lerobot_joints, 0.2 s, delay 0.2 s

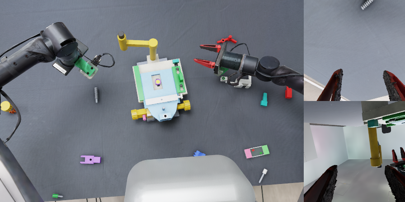R joints 16 134 -96 86 -22 80, 564 -171 161, 44 87 -24, -86 48 16, 55. L joints -43 145 -88 12 90 73, 543 267 229, 18 13 -98, -74 67 -5, 51. Camera 169 47 1035, 26 -3 -97, -10 -99 0
{"right_j1.pos": 16.4, "right_j2.pos": 134.1, "right_j3.pos": -95.8, "right_j4.pos": 85.5, "right_j5.pos": -22.0, "right_j6.pos": 80.1, "right_grip.pos": 55, "left_j1.pos": -43.2, "left_j2.pos": 144.9, "left_j3.pos": -87.9, "left_j4.pos": 12.2, "left_j5.pos": 90.4, "left_j6.pos": 73.5, "left_grip.pos": 51}

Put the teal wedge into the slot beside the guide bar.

{"right_j1.pos": 14.5, "right_j2.pos": 127.1, "right_j3.pos": -83.4, "right_j4.pos": 95.2, "right_j5.pos": 1.9, "right_j6.pos": 81.9, "right_grip.pos": 56, "left_j1.pos": -43.2, "left_j2.pos": 144.9, "left_j3.pos": -87.9, "left_j4.pos": 12.2, "left_j5.pos": 90.4, "left_j6.pos": 73.5, "left_grip.pos": 50}
